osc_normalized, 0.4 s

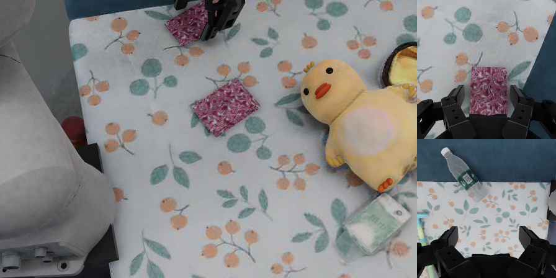R 327 -260 316, 1 0 -100, -100 2 -1, 85. L 248 513 21, -36 -15 -92, -38 93 0, 65. Camera 153 -8 769, 8 38 -92, 97 -23 -1

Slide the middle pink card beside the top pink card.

[0.000, 0.000, 0.000, 0.000, 0.000, 0.000, -1.00, -0.004, 0.003, 0.022, 0.002, -0.001, 0.004, -0.53]
